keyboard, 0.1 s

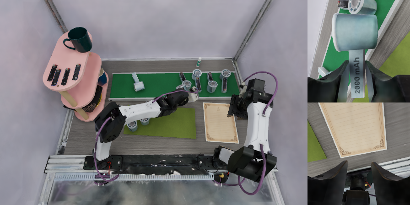R 393 781 363, 10 94 32, 96 0 -30, 43. L 107 816 511, 37 54 75, 41 63 -66, 27. Camera 966, -2 87 49, 100 2 0

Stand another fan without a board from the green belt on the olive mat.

L> d6 f5 s16 i3 e4 j2 x15
